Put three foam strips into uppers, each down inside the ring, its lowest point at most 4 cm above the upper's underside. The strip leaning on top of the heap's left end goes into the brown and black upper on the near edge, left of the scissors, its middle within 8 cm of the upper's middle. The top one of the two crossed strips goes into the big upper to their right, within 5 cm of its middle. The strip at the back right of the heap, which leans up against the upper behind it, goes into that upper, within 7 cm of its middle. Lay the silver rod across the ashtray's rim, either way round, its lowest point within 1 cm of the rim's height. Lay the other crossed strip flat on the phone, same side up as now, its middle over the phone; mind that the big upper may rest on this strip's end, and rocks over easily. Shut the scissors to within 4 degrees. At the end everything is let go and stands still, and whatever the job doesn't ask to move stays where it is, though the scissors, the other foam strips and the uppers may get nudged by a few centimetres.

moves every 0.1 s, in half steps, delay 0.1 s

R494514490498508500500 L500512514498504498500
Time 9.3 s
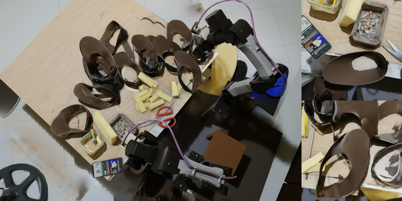C575 R556740384458588524553502585093 L484739267459588524551501586093

R488528478496516498500 L501524528496508496500
R477546465496526498500 L501540548494512494500
R475548463498538500500 L497548560492514494500
R477546465500546502500 L491552564492512494500
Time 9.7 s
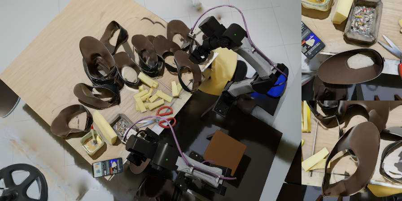C575 R553746380462590520554504584093 L486742270462589525556501583093

R475546471500552502500 L487552566492512496500
R475546473502556504463 L487552564492510496460
R473548473502558504463 L487552566492510496460
R473550473500560504481 L489552566492512496476
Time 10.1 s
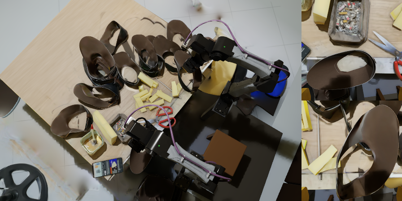C575 R548757370470592524568503573066 L487752282471593523565502576064

R473552475500560502500 L489552566492512496500
R471560475500560500500 L491554566492512496500
R471564473498558498500 L491554566492512494500
R473562471500558498500 L493556566492512494500
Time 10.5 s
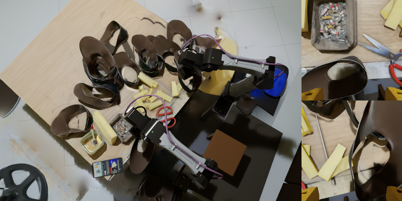C575 R544765363477593527581503559057 L487759291476595521571503570051

R473560471500556500500 L494556568492512494500
R475562469500556498500 L494552568492514494500
R477564467500556498500 L494550570494514494500
R477566467500554498500 L492546572494514496500
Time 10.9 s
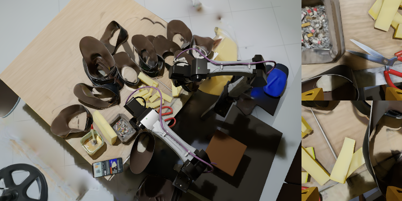C575 R539777355487595528593502537056 L487771302484598516578502563051

R479566466500552498500 L492540574496516498500
R483568472502546498500 L494538576496516498500
R490570478502540496500 L494540574496518496500
R496564488502530496500 L496544574494518496500
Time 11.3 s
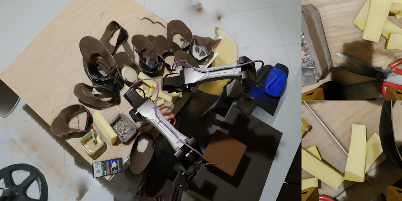C575 R534788348493596527599502517056 L487780313490599512583502556051

R500558494504522498500 L496546570494518494500
R504538500504514498500 L499532550496514496500
R506530500504510498500 L499530538498512496500
R508526502504506496500 L501530530498510498500
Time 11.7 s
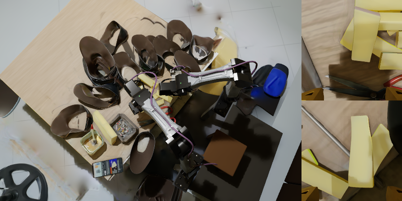C575 R533795346496596528600502507056 L487788322493599509586501551051

R510526502504504494500 L499530534498510498500
R512522504504504492500 L499534530498510498500
R512514504504502492500 L499530526500508498500
R514510504504502492500 L496524518500506500500
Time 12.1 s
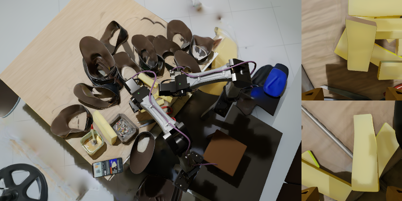C575 R532798346495596527600504506056 L487792325495600508588501548051

R516510504504502492500 L498520516
R518510504504502492500 L500520512
R518510504504502492500 L502524510498506498500
R516508504504502492500 L504528508498506496500
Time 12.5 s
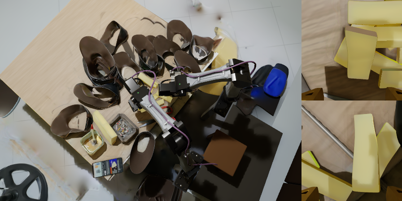C575 R532798346495596527600503506056 L486794327494599509588501548051

R512504502504502494500 L506532506498504496500
R510502504504502494500 L506530502496504496500
R510498504504500496500 L508526500496504496500
R510498504 L508520500496504496500
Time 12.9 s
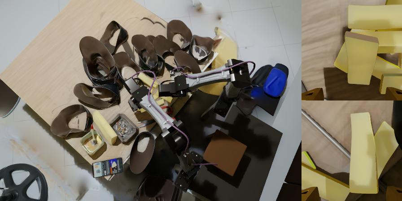C575 R533799346497596528600502505056 L485796327493599510588502547051

R508498504 L508520500496504496500
R506498502 L508518498496504496500
R504498500 L510518498496504496500
L510518498496504496500
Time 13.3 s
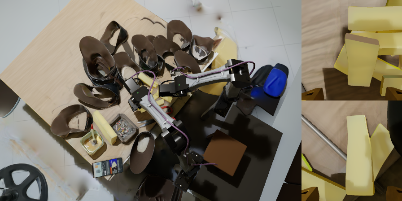C575 R534799347498596529600501505056 L485796328493599510588502547051

L506512500
L504506502
hold
hold
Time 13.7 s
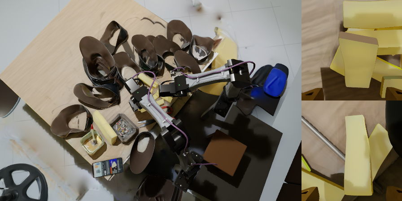C575 R534799347499596529600500505056 L486799327494600508589501546051

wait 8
R502516504 L504512502500502498500
R506528506500502500500 L506526504
R502528506 L506528504
R488526506500502506500 L504532504
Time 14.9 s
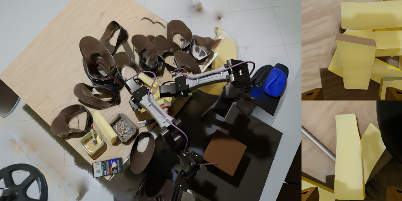C575 R537802347502596530600497505056 L487800328495600508589501545051

R482526506500502508500 L500532504
R482528506498502508500 L498532504500502500500
R484528506500502506500 L500530502
R482524504 L500524502
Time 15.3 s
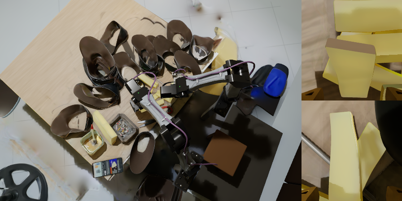C575 R537805347501596530600498505056 L487804328495600508590501544051

R482526504 L500522502
R484528504 L498522502
R486532504 L498526502
R486528504 L500524500
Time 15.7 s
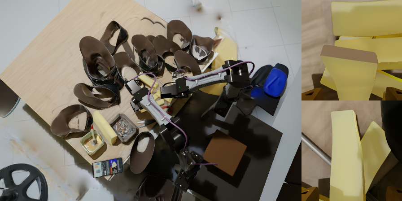C575 R537806347500596529600499505056 L487806328495599509590501544051

R486522504 L500518500
R486518504 L500512500
R486516506 L500510500
R488516506 L500510498
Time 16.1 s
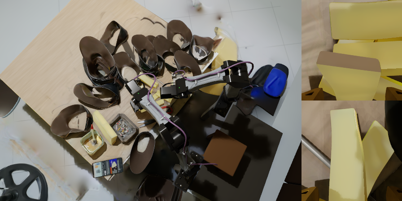C575 R537808347500596529600499505056 L487807329495600509590501544051

R488514506 L502510498
R490512504 L502508498
R492506504 L502506498
R496502504
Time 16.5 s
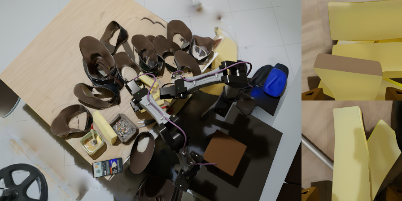C575 R536810347499596529600499505056 L487808329495600508590501544051

R498500504
hold
hold
hold
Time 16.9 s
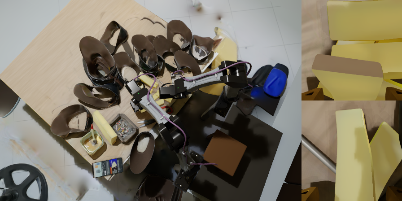C575 R535810347499596530600500504056 L487808328495600508590501544051

hold
R500500500500500500468 L500500500500500500472
R500500500500500500468 L500500500500500500472
R500500500500500500483 L500500500500500500486
R500500500500500500494 L500500500500500500494
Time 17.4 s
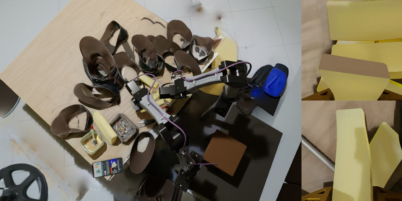C575 R535810347499596530600500504030 L487808328495600508590501544029

R500500500498500500495 L500482498500500500494
R500500500500500500495 L500462496500500500494
R502482498500500500505 L502436492500500500505
R502464496 L500408490
R502436494 L501392472500508502500
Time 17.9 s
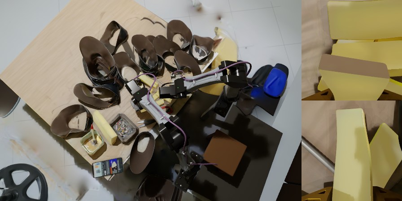C575 R535810348499596530600500504030 L487807329496600508590501544029

R500408492 L503384452500514502500
R498388492 L506390428500522502500
R506380492498498502500 L504396414502526502500
R518384496 L502416398500530502500
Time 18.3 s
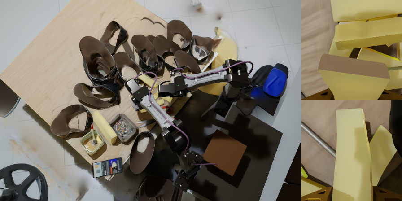C575 R534802348499596530600500504030 L488798326496600507593501537029

R528388497496496496500 L507438388496534500500
R542396505494488494500 L512454390496536500500
R554400511490484494500 L512458392498538500500
R571420522484474492500 L510460396500540500500
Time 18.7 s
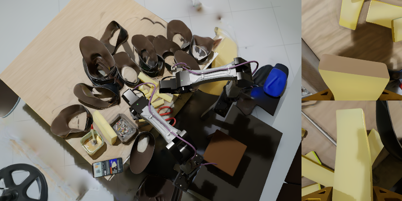C575 R534788348498596530600501505030 L487791312497600508597501523029

R581438524478466492500 L508460398500540502500
R587464522472458493500 L512464398500542502500
R592488518470454489500 L514468398500542500500
R588508512470452489500 L516470400500542500500
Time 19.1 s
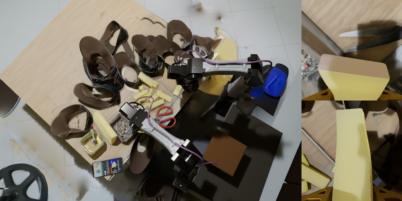C575 R545778357497597523599500515030 L487790296499600507600501503029

R574516506470452491500 L516470402500542500500
R548510493476460497500 L518472428500532500500
R534506487480466500500 L519472436500530500500
R526506485482470502500 L521472442500528500500
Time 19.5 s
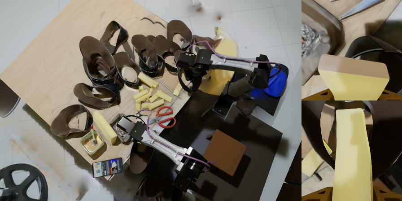C575 R555782361501599513595495531030 L487789284499600507599502486029

R526506489482476504500 L521474438500524498500
R518504492486480506500 L521472440500520498500
R510500488488484508500 L521472450500518498500
R506498488488486510500 L525474455500516498500
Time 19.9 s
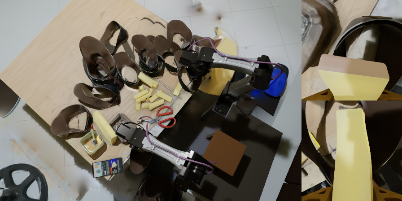C575 R560784363503600508592494539030 L486789277500600507597502475029

R502496488490488510500 L525476461500512498500
R498496488490490510500 L525476467500508496500
R494494486492492512500 L523476467500506496500
R492492486492494512500 L523476467500506496500
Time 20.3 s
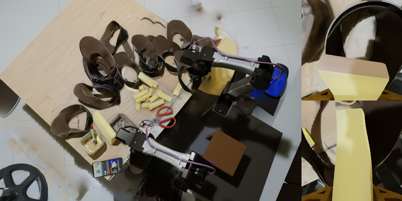C575 R561785363504600506590494542030 L487788274500600506595502469029

R492492486494496512500 L523476463500506496500
R492490486494496512500 L525476467
R492490486494496512500 L525476473
R494492488494498510500 L526476481
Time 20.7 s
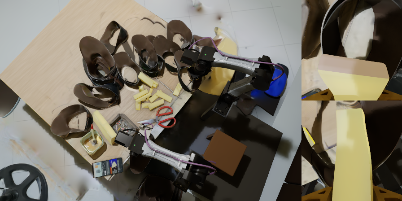C575 R561785363502600505590496544030 L486788271500600506594502465029

R496496490496498506500 L526476483
R498500494 L526476483
L524480483
L518488490
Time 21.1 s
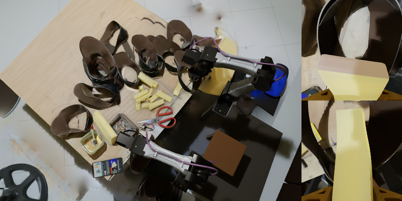C575 R561784361499600503590500544030 L488786270500600507593502464029

L510498494
L504502498
hold
hold
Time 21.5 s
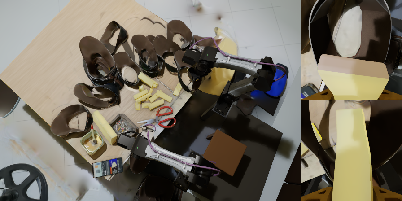C575 R561784361499600503590500545030 L490785269502600506594501465029

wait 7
R498530504 L498528502
R496560506 L498554502500502502500
R496558506 L496554502
R484560516 L484562508502504508500
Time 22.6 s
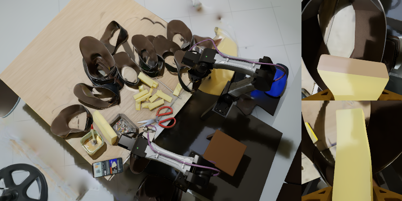C575 R562789361500600502589499545030 L492790267505600505594497465029

R475566527 L474570513504504510500
R479564524502498502500 L476568513502504510500
R481554526 L476562513502504510500
R475538529 L472550515504504512500
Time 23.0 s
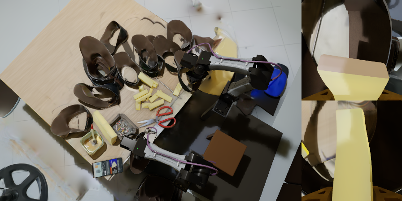C575 R561799362500600502589499545030 L493799267506600505593496464029

R479530526 L474546515504504512500
R484526520 L476544513502502510500
R492518514 L478534512502502508500
R496514510 L478526512502502508500
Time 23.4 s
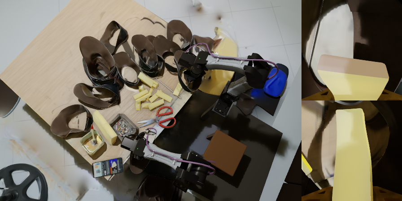C575 R558802365498600504589500546030 L493806267505600505593497464029

R500512506498500498514 L480518510502502508500
R502512504498500496507 L486514508502502506500
R504494504 L488512508502502506514
R504476504 L488510508500502504509
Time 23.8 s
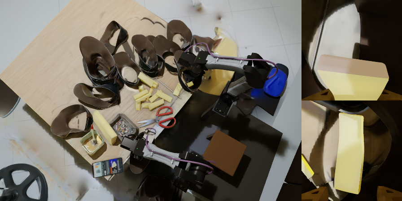C575 R557803366497600504589501546038 L492807268503600506593499464031

R504448502 L490490506
R502422502 L490470508
R504406506500500500500 L492440510
R512402508502498500500 L496414512
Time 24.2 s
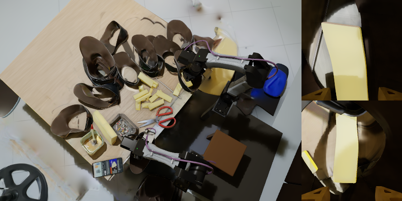C575 R556797367497600504589501546037 L491807268503600506593499464038

R522406516504490502500 L515410528504502502500
R527412525508484502500 L535416541506502500500
R531418535512478504500 L555436559508502496500
R531418543516474506500 L562450567508500492500
